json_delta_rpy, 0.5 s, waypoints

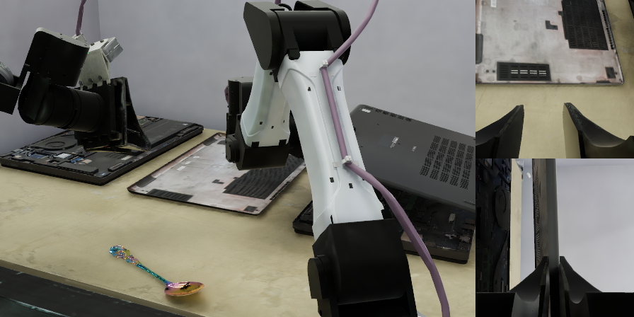R 474 -145 119, 83 -56 -2, 0 -4 100, 7. L 264 130 127, 93 -16 -32, -7 -96 28, 32. Camera -503 -410 418, 85 40 -33, 43 -90 0

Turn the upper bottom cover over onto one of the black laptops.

{"right": {"position": {"x": 4.5, "y": 3.5, "z": -17.9}, "rotation": {"roll": 1.1, "pitch": -1.1, "yaw": -1.3}, "grip": 0.00}, "left": {"rotation": {"roll": 0.1, "pitch": 0.0, "yaw": 0.0}}}
